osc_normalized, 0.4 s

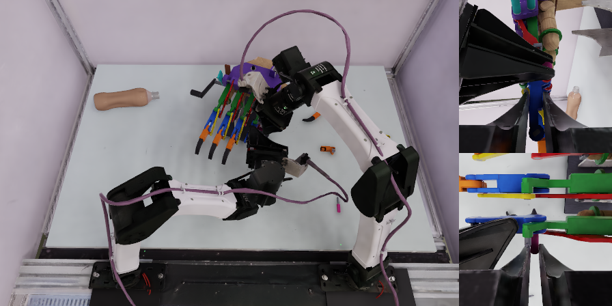R 345 -61 212, 14 54 -83, 93 -35 -7, 8. L 327 -30 214, 99 -11 -6, -6 2 -100, 14. Camera -174 18 958, 51 2 -86, 2 -100 -1

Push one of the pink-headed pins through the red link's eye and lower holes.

[0.001, -0.002, 0.000, 0.000, 0.000, 0.000, 1.00, 0.000, 0.002, -0.007, 0.008, 0.003, 0.000, 1.00]
